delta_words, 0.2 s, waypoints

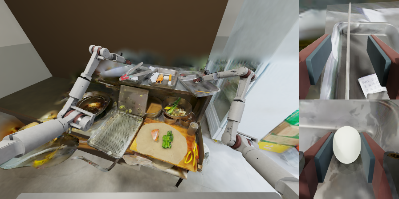R 381 388 743, -28 56 78, 94 -1 35, 29. L -178 278 827, 35 48 81, 92 1 -40, 42. Base. Head 0 38. Camera 787, 0 62 78, 100 0 0

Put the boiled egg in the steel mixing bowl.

R right 0 close 5 L right 0 tipaway 0 open 1 B500500500 E500499
